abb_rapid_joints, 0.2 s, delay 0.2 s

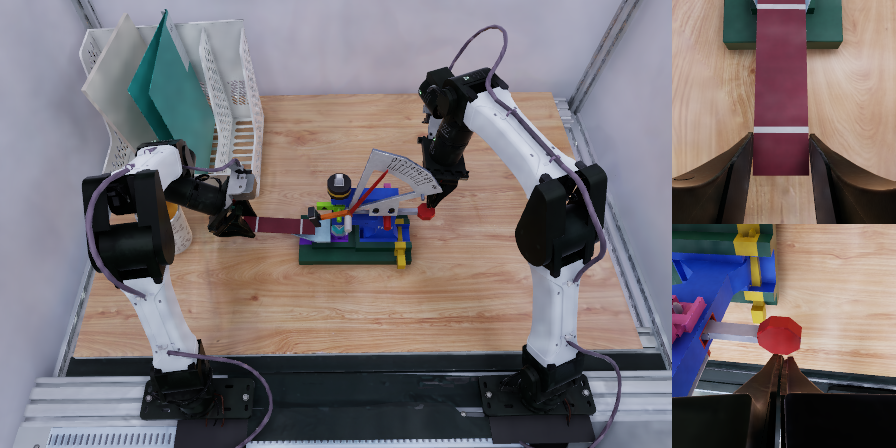R joints 22 118 114 -83 -7 23, 335 -133 154, 0 13 -99, -2 -99 -13, 0. L joints 7 111 76 -66 55 104, 334 226 74, -1 -83 -56, -100 2 0, 35. Camera -200 51 920, 53 0 -85, -1 -100 -1
T_ROB_R: MoveAbsJ [21.7,117.9,114.4,-82.9,-7.2,23.0], vmax, fine, tool0;
T_ROB_R: g_MoveTo 0.0;
T_ROB_L: MoveAbsJ [7.1,111.0,76.0,-65.7,55.4,104.4], vmax, fine, tool0;
T_ROB_L: g_MoveTo 35.2;

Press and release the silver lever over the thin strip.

T_ROB_R: MoveAbsJ [21.3,118.6,112.2,-80.4,-7.3,22.6], vmax, fine, tool0;
T_ROB_L: g_MoveTo 0.0;
